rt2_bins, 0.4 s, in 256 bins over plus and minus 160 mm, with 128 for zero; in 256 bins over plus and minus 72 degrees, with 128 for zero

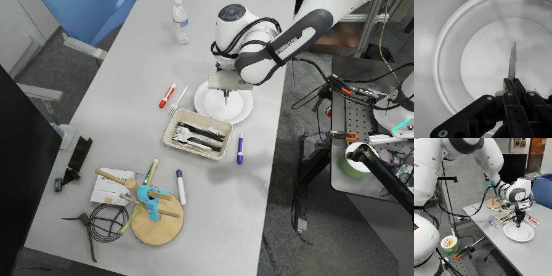R 601 43 72, -1 -2 -100, 99 14 -1, 7. Camera 536 660 893, 10 -45 -89, -98 -21 -1

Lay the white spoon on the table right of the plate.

0 130 87 127 128 128 189 255
